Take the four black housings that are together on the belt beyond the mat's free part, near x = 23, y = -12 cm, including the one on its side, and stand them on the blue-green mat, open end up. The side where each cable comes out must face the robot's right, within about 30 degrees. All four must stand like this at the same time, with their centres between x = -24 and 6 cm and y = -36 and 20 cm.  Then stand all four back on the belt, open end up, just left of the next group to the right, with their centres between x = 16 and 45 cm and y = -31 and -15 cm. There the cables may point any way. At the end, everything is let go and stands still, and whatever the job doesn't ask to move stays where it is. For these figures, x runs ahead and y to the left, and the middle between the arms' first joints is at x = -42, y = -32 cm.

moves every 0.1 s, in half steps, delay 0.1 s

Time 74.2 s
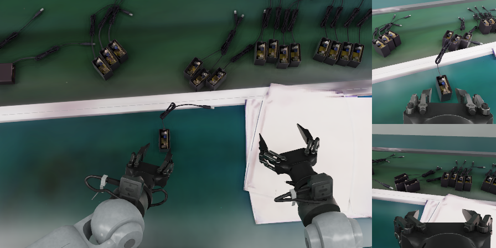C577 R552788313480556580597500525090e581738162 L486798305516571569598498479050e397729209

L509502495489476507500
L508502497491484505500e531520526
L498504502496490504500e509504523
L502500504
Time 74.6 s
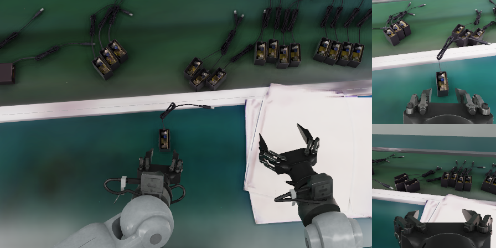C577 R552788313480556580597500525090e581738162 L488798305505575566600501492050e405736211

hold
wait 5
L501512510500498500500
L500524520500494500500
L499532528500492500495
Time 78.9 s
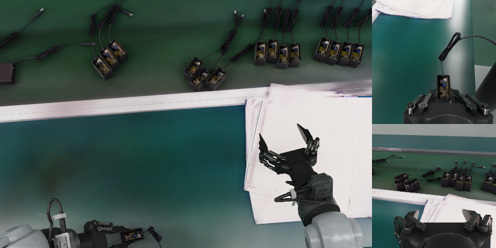C577 R552788313480556580597500525090e581738162 L469807254564575515521502402026e371688204

L501506494
L499502494
L499502494
L499502494
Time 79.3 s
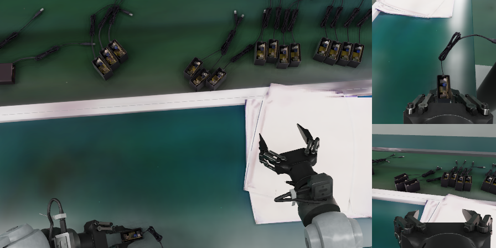C577 R552788313480556580597500525090e581738162 L470807254564575515521502402026e371688204

hold
hold
hold
hold
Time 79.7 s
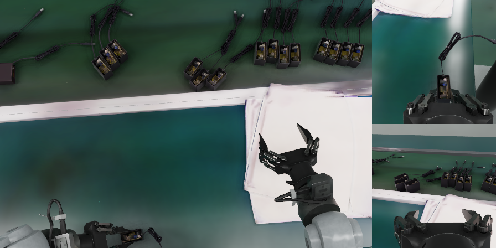C577 R552788313480556580597500525090e581738162 L470807254564575515520502402026e371688204

L500500500498502500514
L500500500498502500514
L500500504500500500511
hold
hold
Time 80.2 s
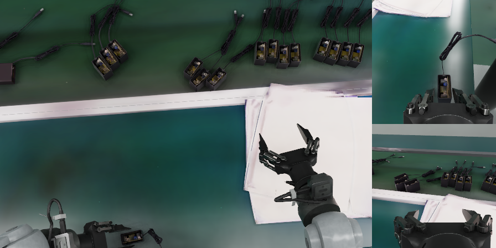C577 R552788313480556580597500525090e581738162 L469807254564575514520501402038e371688204

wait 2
L488486499
L476472495
L470444496
L472424497
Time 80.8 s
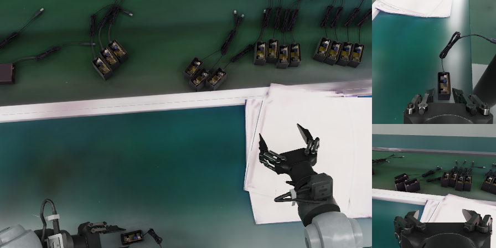C577 R552788313480556580597500525090e581738162 L465802252564576513520500402038e370684202

L476440550499494508500
L482464599494488515500
L488480634494486517508
L483496643493484521508
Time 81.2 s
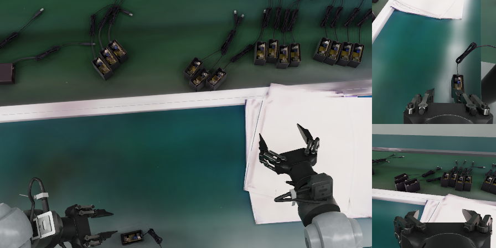C577 R552788313480556580597500525090e581738162 L460794268555582513527497404041e371683206

L483502647493484523510
L483500645491484523506
L479502647491482523507e541542610
L477502646493482521505e542454658
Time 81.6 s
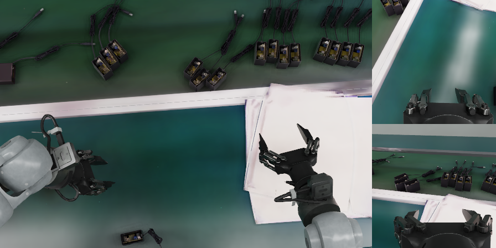C577 R552788313480556580597500525090e581738162 L457795297539591512539496408051e378690227

L473506642491484523507
L458508648490484531505e588376692
L452504653492484531507e611398666
L451504645492484529505
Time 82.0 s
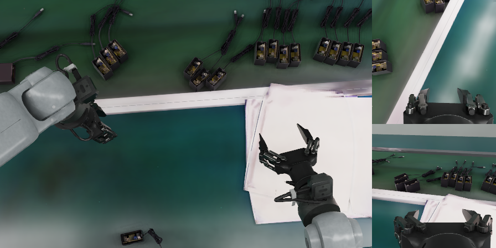C577 R552788313480556580597500525090e581738162 L455796324523597508550495414059e394677259

L459506628493484525506
L468504615493486521500e627482584
L468504597496488520500e615498564
L470502587498490518500
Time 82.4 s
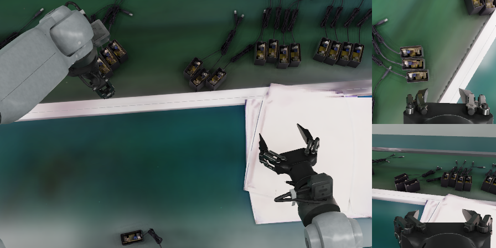C577 R552788313480556580597500525090e581738162 L451797347508600503558498419065e418672278

L475504561497490512500
L480504548499492510500
L483502528499496506500
L491500511
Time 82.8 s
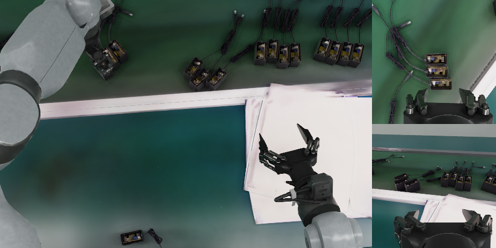C577 R552788313480556580597500525090e581738162 L449797356502600501562499421065e431676284

L492502501
L496504498
L498502498
L498502498
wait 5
L496514496
L495528491502498500500
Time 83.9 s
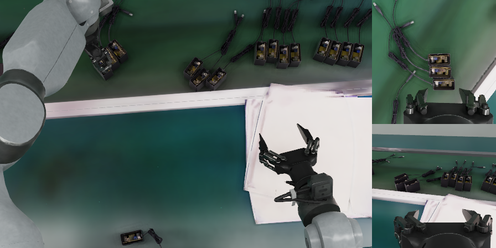C577 R552788313480556580597500525090e581738162 L448798356502600501562500421065e433678284

L495540491
L503540494
L506532501
L504522504
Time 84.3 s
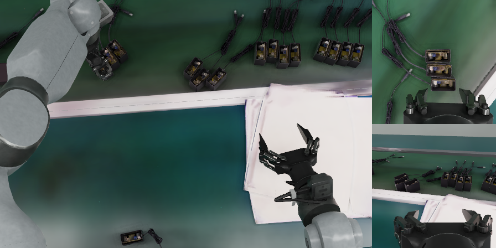C577 R552788313480556580597500525090e581738162 L447807355502600502563500422065e433682283

L500510504500500500460
L500502502500500500460
L500498504500500500460
L502498504500500500460
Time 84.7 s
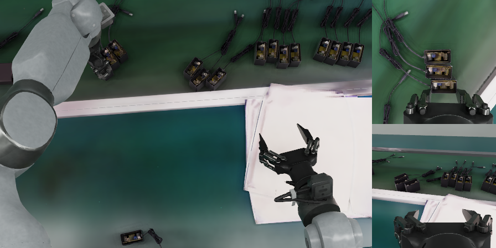C577 R552788313480556580597500525090e581738162 L447808355502600501563500422049e435685283

L502498504500500500460
L502498502500500500460
hold
hold
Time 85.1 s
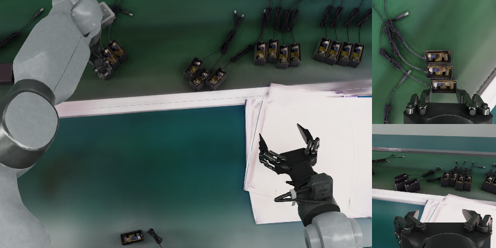C577 R552788313480556580597500525090e581738162 L447808355502600501562500422049e435683283

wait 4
L498480500
L498462500
L498432500
L502416496
L505394478502514500490
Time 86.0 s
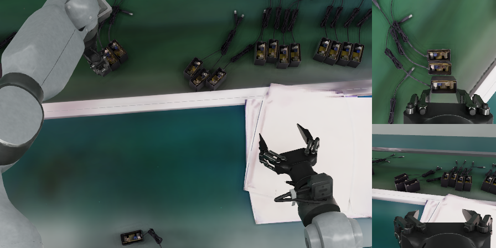C577 R552788313480556580597500525090e581738162 L447796355502600501563500423049e429672283

L503384460502528502490
L516412429498546498490
L528444413498560498490e475394473
L528480399496562500490e488416478
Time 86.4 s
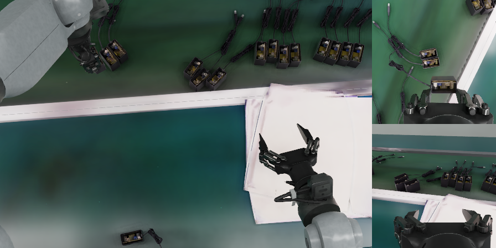C577 R552788313480556580597500525090e581738162 L449777344503600503536501407049e422650279

L524496402498562502490
L526510400496562502490
L528514403496562500490
L527514407498562500490
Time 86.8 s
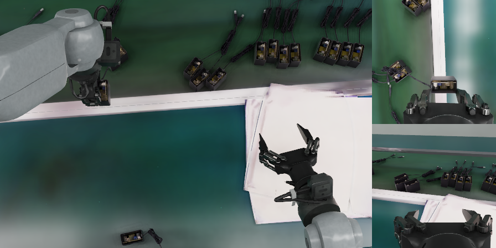C577 R552788313480556580597500525090e581738162 L454778326502600501490501400049e420639276

L525514404498562500490
L527514405496562500490e489484489
L527514405496560500490e491490491
L531514405498560498490
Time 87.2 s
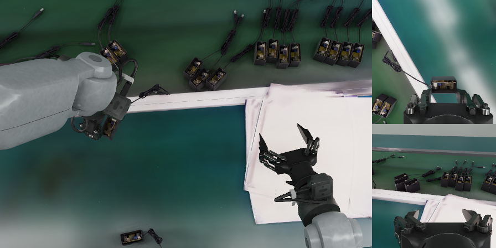C577 R552788313480556580597500525090e581738162 L458781309502600500447501415049e420634274

L529514405498562500490
L528514403496562500490
L525512404496562500490e506498501
L523520406498560500490e503512506
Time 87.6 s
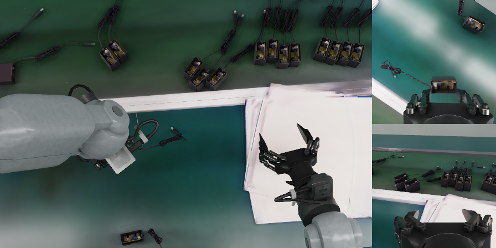C577 R552788313480556580597500525090e581738162 L462783292501600500414500449049e424632275

L529530405496558500490
L521560422496544500490
L513584445498528500490e508584533
L502584470498512502490e487594525
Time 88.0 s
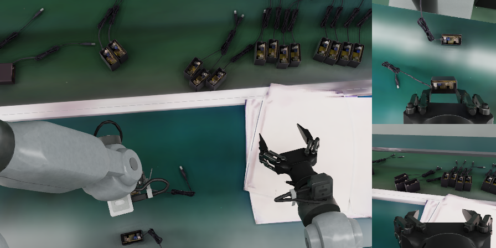C577 R552788313480556580597500525090e581738162 L466795278500600499402500480049e427639278

L505572489
L504552502
L504538500
L500524500e478534497
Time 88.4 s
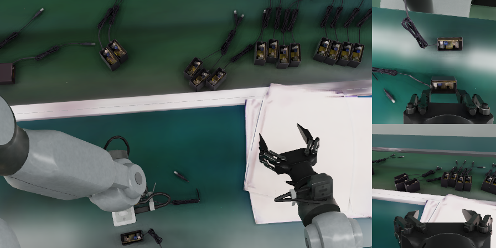C577 R552788313480556580597500525090e581738162 L466806276500600498402500481049e426652281

L500514500e473528493
L504506498
L506502501
L506500501
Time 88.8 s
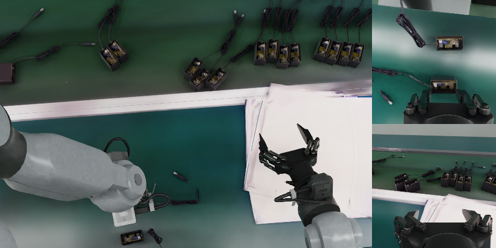C577 R552788313480556580597500525090e581738162 L466808276500600498402499481049e423656281

L506500501
L506500501
L506500501
L504500500
L504500500
L506500501500500498517
L506500501500500498517
L504500500500500498514
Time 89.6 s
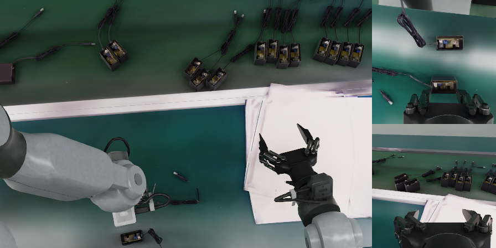C577 R552788313480556580597500525090e581738162 L467808276501600498402500481061e423656281

hold
hold
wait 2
L498480500
L498460500
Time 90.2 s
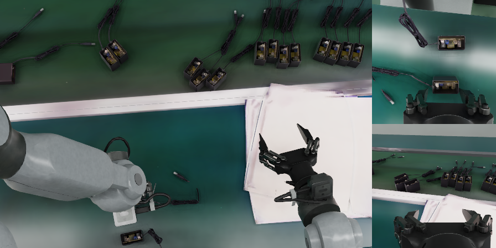C577 R552788313480556580597500525090e581738162 L467807276501600498402500481065e422654280

L498438514500490500500
L499424528500480500500
L491450573504456498500e447482470
L486482605504434496500e447524476
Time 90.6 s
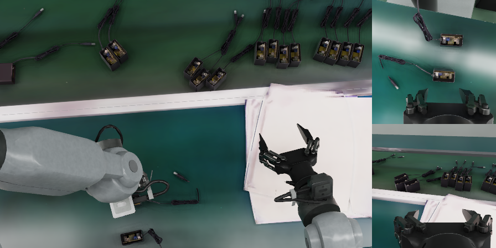C577 R552788313480556580597500525090e581738162 L465795283501600498407500464065e417649277

L481502625506422497500
L480504631506422499500
L479504628506422499500
L478504632506422499500
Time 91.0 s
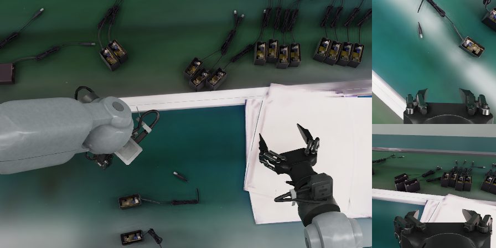C577 R552788313480556580597500525090e581738162 L461796307502600502442503418065e411656275

L477504630506422499500e503560506
L476504632506422499500e513562510
L479504626504422498500
L477504628506422499500
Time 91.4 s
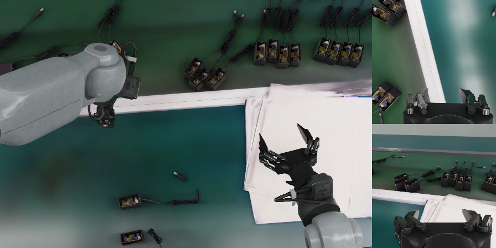C577 R552788313480556580597500525090e581738162 L457797332500600505496505400065e414667277

L480502616506430499500
L477504606504436498500
L484502587504446498500
L481502574504454500500
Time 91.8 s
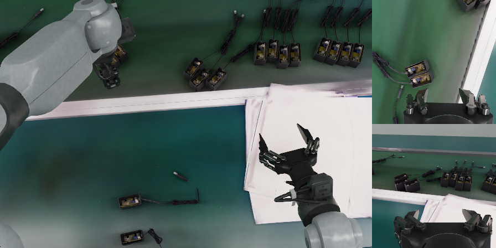C577 R552788313480556580597500525090e581738162 L455798353499600507542507410065e425675281

L479500558504468502500
L476498548504476504500
L483500524502486504500
L491500509
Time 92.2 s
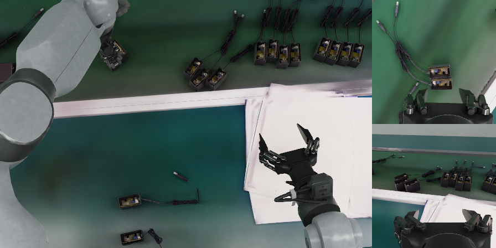C577 R552788313480556580597500525090e581738162 L453798362497600508558509419065e436676285

L496500502
hold
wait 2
L500512500
L498526500498498498500
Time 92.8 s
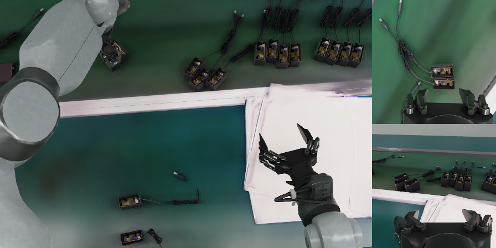C577 R552788313480556580597500525090e581738162 L452798363496600509558510419065e438678285

L496540496
L492542499498496500500
L494534499
L494526499
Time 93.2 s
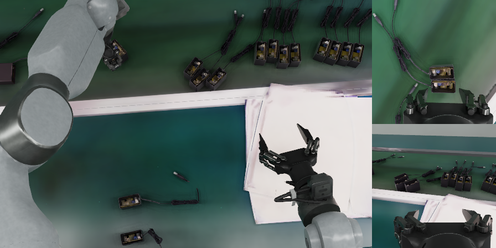C577 R552788313480556580597500525090e581738162 L452806362497600507560507420065e441684284

L496512500500498500460
L500506498500500500460
L500502500500500500460
L502502498498500498460
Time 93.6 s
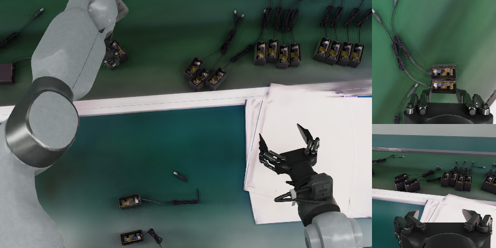C577 R552788313480556580597500525090e581738162 L451807362497600508560508420050e442686284

L502502498498500498460
L500502500500500500460
hold
hold
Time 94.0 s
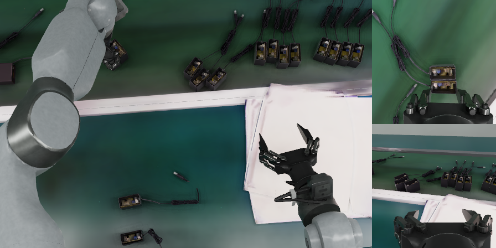C577 R552788313480556580597500525090e581738162 L451807362498600507560507420050e441685284

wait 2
L498482498
L498462498
L500426498
L503406494500502498490
L506394470500524500490
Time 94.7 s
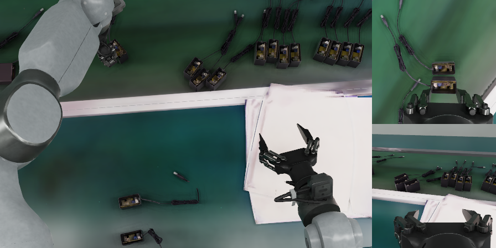C577 R552788313480556580597500525090e581738162 L451794362498600508561507421050e435672284

L505394442498544502490
L520432418496556498490
L527468409496564498490
L526498398496566500490
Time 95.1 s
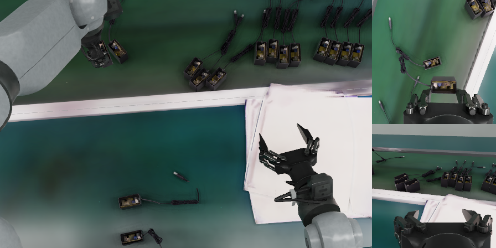C577 R552788313480556580597500525090e581738162 L453779349500600509525509404050e425651281

L523506404496564500490
L521510404496564502490e486458482
L521510408498564502490
L521510408496566500490
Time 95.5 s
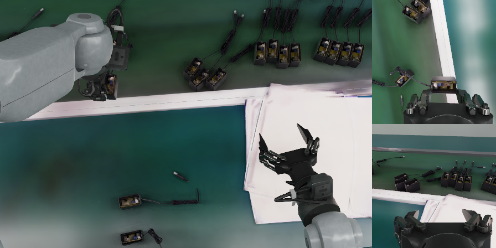C577 R552788313480556580597500525090e581738162 L457780331504600509477509403050e421641277

L517510405496564500490
L517510407498562502490e484480486
L517510407496564502490e485486488
L523510408496564500490
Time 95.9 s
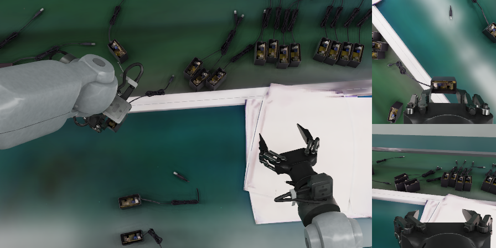C577 R552788313480556580597500525090e581738162 L461783313507600505434508426050e420636274

L517508411498564502490
L515514409498564502490
L515520411498562502490e504500500
L511550425496550502490e502536516
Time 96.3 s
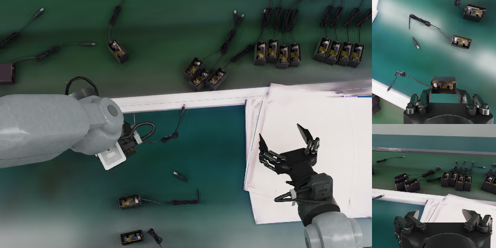C577 R552788313480556580597500525090e581738162 L465785297508600503407508465050e422635275

L511580441496538502490
L500586466498520502490
L495580491e498578520
L491560505e489566511
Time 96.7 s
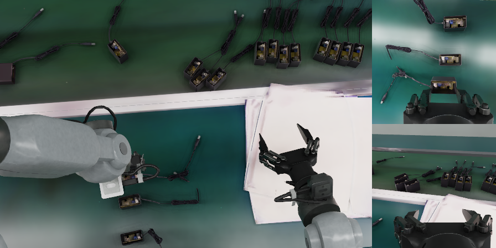C577 R552788313480556580597500525090e581738162 L466801289508600500402508482050e423645279

L495544505
L497524508
L497516506
L497508506
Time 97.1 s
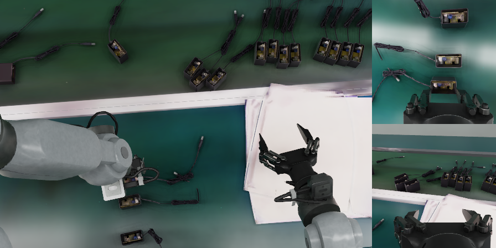C577 R552788313480556580597500525090e581738162 L466807289509600499402508481050e422652280

L497502506e490510497
L497502506e490508497
L497502506
L497502506
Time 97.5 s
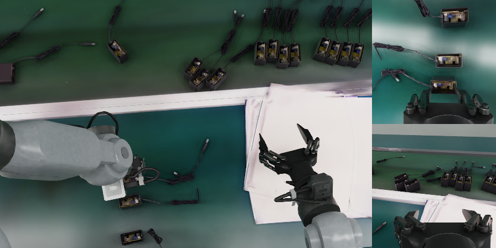C577 R552788313480556580597500525090e581738162 L466807289508600499402508481050e421653280

L497502506
L497502506
L497502506
L497502506500498502517
L497502506500498502517
L495502505500500502514
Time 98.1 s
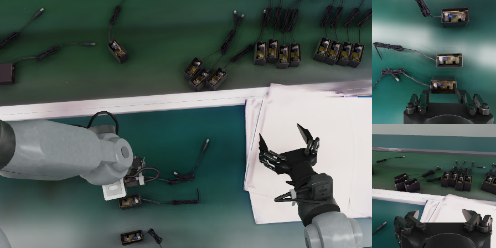C577 R552788313480556580597500525090e581738162 L466807289508600499402508481062e421653280

hold
hold
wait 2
L498482500
L498464498
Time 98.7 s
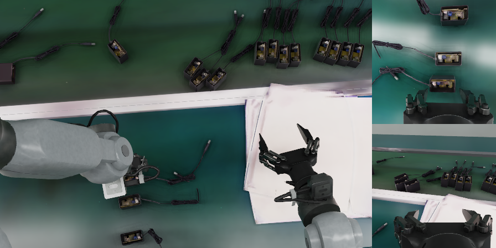C577 R552788313480556580597500525090e581738162 L465807289507600499402507481065e420651279

L497440508502492498500
L496426516502486498500
L494448552504462498500
L495478580504440498500e463518486
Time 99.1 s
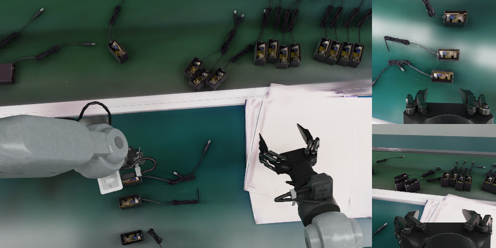C577 R552788313480556580597500525090e581738162 L465795294508600501406508466065e416646276

L490498598506432499500e467542492
L492504602508428497500
L490504602508428497500
L490504602506428497500
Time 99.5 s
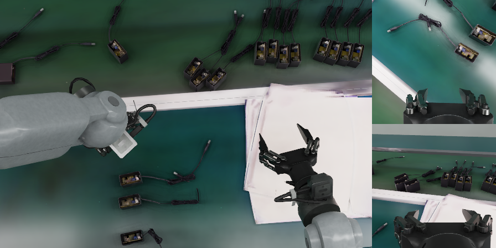C577 R552788313480556580597500525090e581738162 L463795313506599509436511424065e413653275

L490506604506428497500
L490506604506430499500
L490504602506428499500
L490504604508428499500e526558515
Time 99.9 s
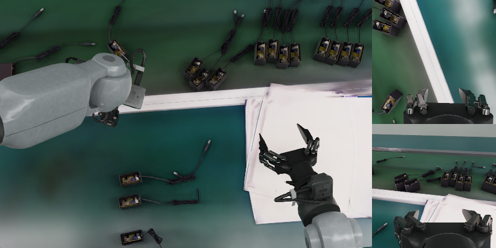C577 R552788313480556580597500525090e581738162 L461796333501599515484514402065e416663278

L488506603508430499500
L488506599506430497500
L487502589506438499500
L482500584508446501500
